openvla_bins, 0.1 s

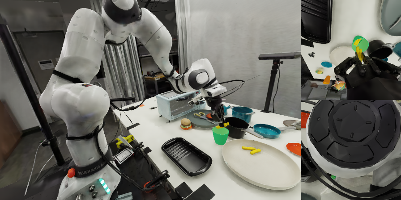R 372 123 620, 39 92 11, 65 -35 67, 20. Camera 504, -16 -93 -32

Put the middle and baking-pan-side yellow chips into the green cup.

128 128 130 126 127 127 0
